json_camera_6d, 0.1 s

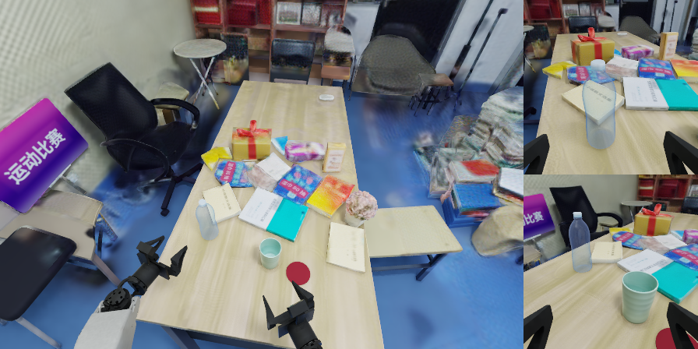R 51 329 721, -43 -58 70, 90 -31 30, 89. L -283 223 825, 42 -56 72, 91 29 -30, 89. Base. Head 0 44. Camera 956, -1 -72 -70
{"right": {"position": [0.051, 0.329, 0.721], "rotation": [-0.042, -0.758, -0.651, 0.903, -0.308, 0.300], "gripper": 0.089}, "left": {"position": [-0.283, 0.223, 0.825], "rotation": [0.041, -0.777, -0.628, 0.908, 0.291, -0.302], "gripper": 0.089}, "base": [0.000, 0.000, 0.000], "head": [0.000, 0.774]}

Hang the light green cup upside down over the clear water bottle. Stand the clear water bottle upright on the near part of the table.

{"right": {"position": [0.051, 0.330, 0.721], "rotation": [-0.043, -0.758, -0.650, 0.903, -0.308, 0.300], "gripper": 0.089}, "left": {"position": [-0.283, 0.223, 0.825], "rotation": [0.041, -0.776, -0.629, 0.908, 0.291, -0.301], "gripper": 0.089}, "base": [0.009, -0.005, 0.004], "head": [0.000, 0.774]}
